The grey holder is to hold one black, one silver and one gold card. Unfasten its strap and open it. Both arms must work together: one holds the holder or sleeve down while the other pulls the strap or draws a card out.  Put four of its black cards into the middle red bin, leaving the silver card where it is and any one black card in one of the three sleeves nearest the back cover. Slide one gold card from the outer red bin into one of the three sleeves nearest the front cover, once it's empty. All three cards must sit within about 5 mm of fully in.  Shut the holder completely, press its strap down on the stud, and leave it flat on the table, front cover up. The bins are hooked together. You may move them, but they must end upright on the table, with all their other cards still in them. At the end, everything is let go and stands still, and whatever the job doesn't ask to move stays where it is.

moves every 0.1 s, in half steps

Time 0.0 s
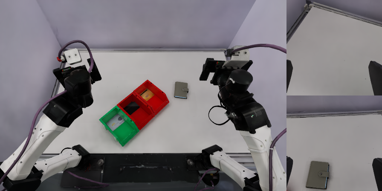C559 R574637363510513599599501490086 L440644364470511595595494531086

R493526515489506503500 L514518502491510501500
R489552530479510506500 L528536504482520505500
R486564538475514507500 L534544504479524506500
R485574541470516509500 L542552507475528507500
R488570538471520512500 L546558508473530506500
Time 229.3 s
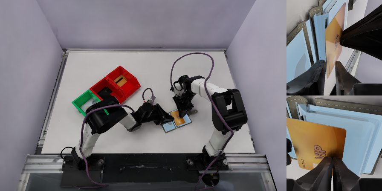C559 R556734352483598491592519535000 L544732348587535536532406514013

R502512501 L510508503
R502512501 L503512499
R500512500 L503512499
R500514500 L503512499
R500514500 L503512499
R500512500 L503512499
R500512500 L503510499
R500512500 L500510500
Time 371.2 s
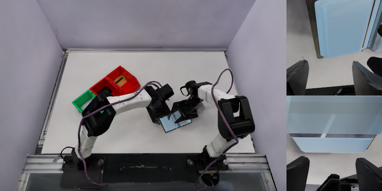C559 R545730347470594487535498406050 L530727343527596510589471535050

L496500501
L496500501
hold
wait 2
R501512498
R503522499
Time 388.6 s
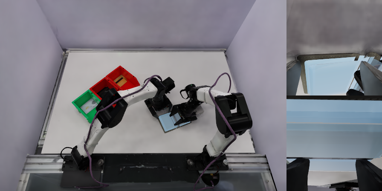C559 R545737346468593485535498407050 L530736356515599507588484546067

R504504501 L481524494497502510500
R503504503 L481522494498502508500
R505504504 L481522494498502508500
R505504504 L481520494498502508500
R505504504 L483520495498502508500
R504504501 L483520495498500508500
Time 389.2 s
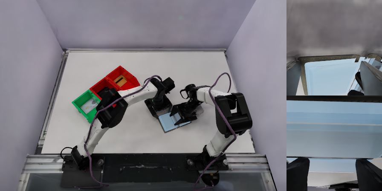C559 R545738347469594486536498407050 L530737356515599507588484545067

R504502501 L483520495498500508500
R496496499 L483520495498500508500
R496496499 L483520495498500508500
R496496499 L483520495498500508500
R496496499 L483518495498500508500
R496496499 L483520495498500508500
R494500498 L481506494497500510500
R494502498 L481496494497500510500
R495504496 L481488494497500510500
R495508496 L479490500496500511500
R495512496 L475490505495500515500
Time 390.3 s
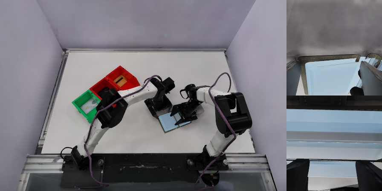C559 R546738347470595486536498407050 L530737356514599506588485545067

R495512496 L477492506496500513500
R497512497 L478492504496500511500
R495510496 L480492504497500510500
R495510496 L480492504497500510500
R495510496 L480500504497500510500
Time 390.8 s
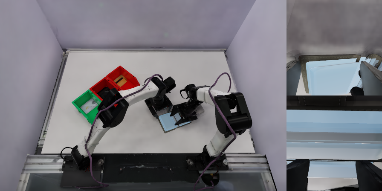C559 R546738347470595486536498407050 L530736356512599505588487545067

R495510496 L480506504498500508500
R495510496 L480506502500500508500
R495510496 L482512503500500508500
R495510496 L482518503500500508500
R497510497 L482516503498500508500
R497510497 L482516503498498508500
R495510496 L482516503498498508500
R495510496 L482516503498498508500
R497510497 L482516503498498508500
R497510497 L482516503498498508500
R495510496 L482516503498498508500
R495510496 L483516501500498506500
R495510496 L483516501500500506500
R497510497 L485516502500500508500
R497510497 L485514502500498506500
R495510496 L485514502500498506500
R495510496 L485514502500498506500
R495510496 L485514502500498506500
R495510496 L485514502500498506500
R495510496 L485514502500498506500
R495510496 L485514502500498506500
R495510496 L485514502500498506500
R497510497 L485504502500498506500
R497510497 L483496501500496506500
R495510496 L483486501500496506500
R495510496 L481478500500494506500
R495510496 L480482502500494506500
R495510496 L478486504500492506500
R497510497 L478486504500492506500
R497510497 L478486504500494506500
R495510496 L478486504500494506500
R495510496 L478486504500494506500
R495510496 L480486502500494506500
R497510497 L480486502500494506500
R497510497 L480486502500494506500
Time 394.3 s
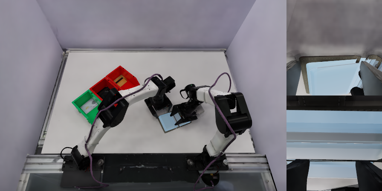C559 R546738347470594486535498406050 L528737357509599505588489545067

R497510497 L480488502500494506500
R495510496 L508482496500498494500
R495510496 L540478487503502484500
R495510496 L546476487502504482500
R495510496 L546476487502504482500
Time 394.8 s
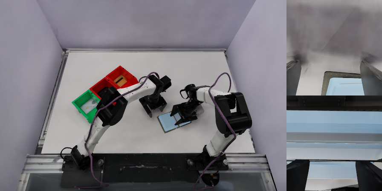C559 R546738347470594486535498406050 L522738358501600504587497549067

R497510497 L538476491503504484500
R497510497 L527478500502502486500
R495510496 L514478509504500489500
R495510496 L507482511504500493500
R497510497 L502488507
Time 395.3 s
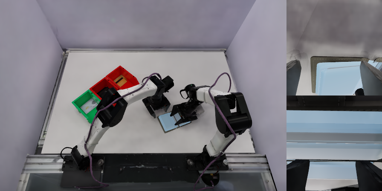C559 R546738347470594486535497406050 L526735357509599505588490547067

R495510496 L497498503
R495510496 L494506500
R497510497 L494506500
R497510497 L494506500
R495510496 L496506499
R495510496 L496506499
R495510496 L496504499
R495510496 L498504499
R497510497 L498504499
R495510496
R497510497 L500508500
R497510497 L503512499
R497510497 L504516499497500503500
R495510496 L506520500
R495510496 L508524500
R495510496 L512528502
R497510497 L514528502497502503500
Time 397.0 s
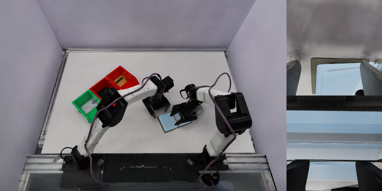C559 R546738347470594486535497406050 L526737357508600504588491547067

R497510497 L516526503
R495510496 L515518505
R495510496 L511512504
R497510497 L510512503
R497510497 L510512503
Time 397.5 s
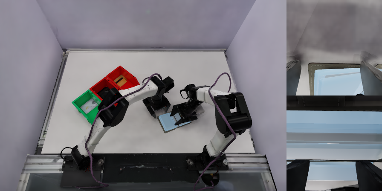C559 R546738347470594486535497406050 L527738357508600504588491547067

R497510497 L510514501
R495510496 L510512501
R495510496 L506512500
R497510497 L506512500
R497510497 L506512500
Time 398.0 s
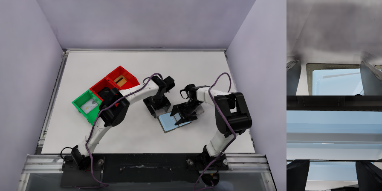C559 R546738347470594486535497406050 L527738358507600503588492547067

R497510497 L506512500
R495510496 L506510500
R495510496 L506510500
R497510497 L506510500
R497510497 L506510500
R497510497 L506510500
R495510496 L506510500
R495510496 L504510499
R497510497 L510510501501502496500
R497510497 L516510503504502495500
R497510497 L519510506504502493500
R495510496 L523508507505502491500
R495510496 L529508509505502489500
R497510497 L532508510508502488500
R497510497 L536508513509502486500
R497510497 L540508514509502486500
R497510497 L538508514509502486500
R495510496 L536508513509500486500
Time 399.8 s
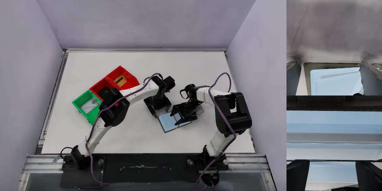C559 R546738347470594486535497406050 L528738358508600504588491546067

R495510496 L536508513509500486500
R497510497 L536508513509500486500
R497510497 L536508513509500486500
R497510497 L536508513508500488500
R495510496 L536508513509500486500
R495510496 L536508513509500486500
R497510497 L534508513509500486500
R497510497 L536508513509500486500
R497510497 L534508513508500488500
R497510497 L536508513509500486500
R495510496 L536508513509500486500
R491510495 L535508509506500487500
R490508493 L535506502502502486500
R486508491 L535506502502502486500
R482508490 L535506502504502487500
R478506489 L535506502504500487500
R476506488 L535506502504500487500
R476506488 L535506502504500487500
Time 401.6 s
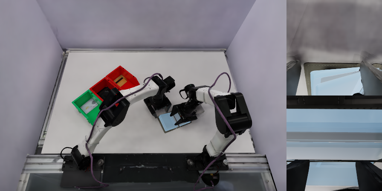C559 R546738347472595487535497406050 L528738358508600504588491546067

R476506488498500506500 L535506502504500487500
R476506488498500508500 L535506502504500487500
R476506488498500508500 L535506502504500487500
R476504488498500508500 L535508502504500487500
R476504488498500508500 L535506502504500487500
R476504488498500508500 L535506502504500487500
R476504488498500508500 L535506502504500487500
R477504487498500508500 L535508502504500487500
R476504488497500510500 L535506502504500487500
R476504488497500510500 L535506502504500487500
R476504488497500510500 L535506502504500487500
R477504487497500510500 L535506502504500487500
R476504488497500510500 L535508502504500487495
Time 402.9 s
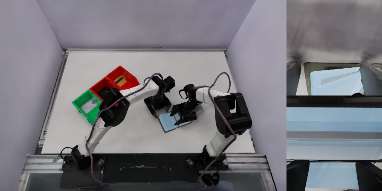C559 R546738347473595487535497406050 L528738358508600504588491546067

R476504488497500510500 L535506502504500487495
R476504488497500510500 L535506502504500487495
R477504487497500510500 L539506504505500485500
R476504488497500510500 L539506504504500487500
R476504488497500510500 L539506504505500485500
R477504487497500510500 L538506506505500485500
R476504488497500510500 L538506506505500485500
R476504488497500510500 L539506504505500485500
R477504487497500510500 L539506504505500485500
R476504488497500510500 L538506506505500485500
R476504488497500510500 L539506504505500485500
R476504488497500510500 L539506504505500485500
R476504488497500510500 L539506504505500485500
R477504487497500510500 L539506504505500485500
R476504488497500510500 L538506506505500485500
R476504488497500510500 L538506506505500485500
R476504488497500510500 L539506504505500485500
R476504488497500510500 L538506506505500485500
R476504488497500510500 L538506506505500485500
R476504488497500510500 L539506504505500485500
R476504488497500510500 L539504504505500485500
R477504487497500510500 L539502504505500485500
R476504488497500510500 L539500504505500485500
R476504488497500510500 L541498504505500485500
R476504488497500510500 L541496504505500485500
R477504487497500510500 L541496504505500485500
R476504488497500510500 L541496504505500485500
R476504488497500510500 L541496504505500485500
R477504487497500510500 L541496504505500485500
R476504488497500510500 L541496504505500485500
R477504487497500510500 L541496504505500485500
R476504488497500510500 L541496504505500485500
R476504488497500510500 L541496504505500485500
R476504488497500510500 L541496504505500485500
R476504488497500510500 L541496504505500485500
R476504488497500510500 L541496504505500485500
R476504488497500510500 L541496504505500485500
R477504487497500510500 L541496504505500485500
R477504487497500510500 L541496504505500485500
R477504487497500510500 L541492504505500485500
R477504487497500510500 L539488504505500483500
R476504488497500510500 L541484504505500483500
R476504488497500510500 L539480504505500483500
R477504487497500510500 L541476504505500483500
R476504488497500510500 L541472504508500481500
R477504487497500510500 L541470502508500481500
R477504487497500510500 L541466502508500481500
R476504488497500510500 L543458503508500480500
R477504487497500510500 L542450505509500478500
R477504487497500510500 L544442505512500476500
R476504488497500510500 L544434505512500474500
R476504488497500510500 L544434505512500474500
R476504488497500510500 L544434505512500474500
R477504487497500510500 L544434505512500474500
R476504488497500510500 L544434505512500474500
